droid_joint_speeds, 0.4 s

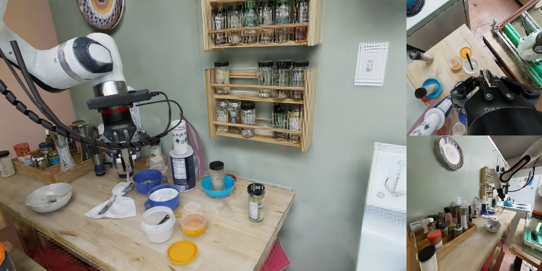R joints 11 -21 -10 -148 -24 112 -39, 343 -73 214, -21 -33 -92, -80 60 -3, 13. Camera -81 -607 528, 77 53 -35, 54 -84 -7

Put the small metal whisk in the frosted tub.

[0.01, 0.01, -0.01, 0.01, 0.00, -0.01, 0.00, 1.00]
